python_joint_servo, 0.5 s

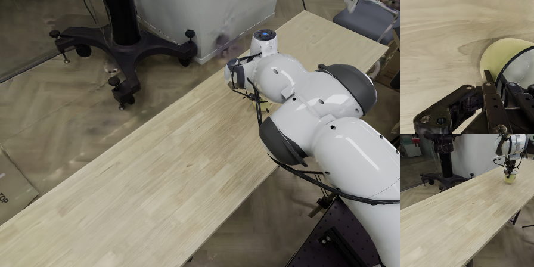R joints -4 66 -39 -79 38 136 131, 603 -425 67, -1 -17 -99, 0 -99 17, 10. Camera 238 316 930, 40 -42 -81, -73 -69 0
arm.servo_j([-0.066, 1.149, -0.677, -1.379, 0.657, 2.372, 2.288])
arm.gripper.move(0.010)

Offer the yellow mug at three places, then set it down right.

arm.servo_j([-0.077, 1.167, -0.675, -1.359, 0.663, 2.371, 2.298])
arm.gripper.move(0.000)
